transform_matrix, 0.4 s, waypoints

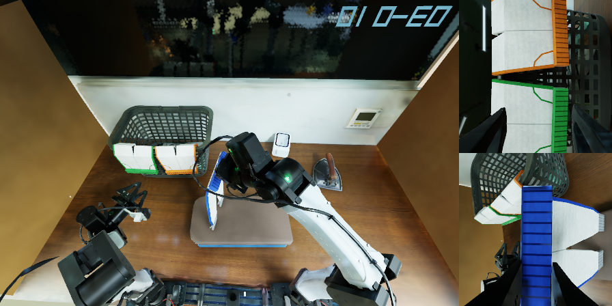R 270 15 384, 54 52 -66, -20 -68 -71, 27. L 316 338 201, 89 -46 -3, -4 -1 -100, 58. Camera -63 -19 862, 65 2 -76, 1 -100 -2
right matrix: 0.817 -0.201 0.541 0.270 -0.514 -0.679 0.524 0.015 0.262 -0.706 -0.658 0.384; gripper: 0.027
left matrix: -0.461 -0.038 0.886 0.316 -0.887 -0.008 -0.462 0.338 0.024 -0.999 -0.030 0.201; gripper: 0.058

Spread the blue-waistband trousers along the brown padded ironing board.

right matrix: 0.889 -0.051 0.455 0.259 -0.363 -0.684 0.633 0.084 0.279 -0.728 -0.627 0.398; gripper: 0.000
left matrix: -0.461 -0.037 0.886 0.316 -0.887 -0.006 -0.462 0.338 0.023 -0.999 -0.030 0.200
